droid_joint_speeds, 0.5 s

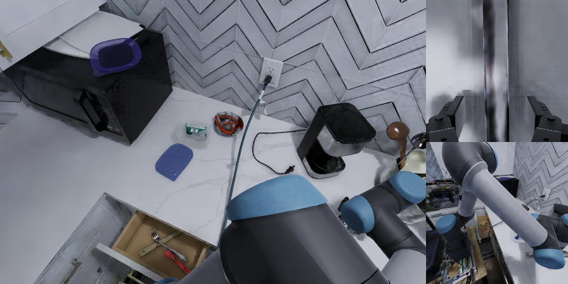R joints -221 -58 97 -129 -90 -194, 561 -312 37, -1 0 -100, 45 89 0, 48. Camera 157 12 827, 53 24 -81, 41 -91 0

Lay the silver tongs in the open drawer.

[0.00, 0.01, -0.01, 0.01, 0.00, 0.00, 0.93]
